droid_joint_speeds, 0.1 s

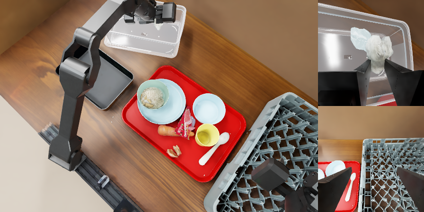R joints 1 69 73 -44 -1 0, 352 -240 294, 76 3 -64, 3 -100 -1, 86. L joints 14 137 128 -52 8 -21, 570 363 124, 51 -2 -86, 46 -84 29, 19. Camera 154 0 762, 24 19 -95, 65 -76 1

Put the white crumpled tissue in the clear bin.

[0.00, 0.00, 0.00, 0.00, 0.00, 0.00, 0.00, 0.06, 0.43, 0.14, 0.02, 0.04, -0.02, 1.00]
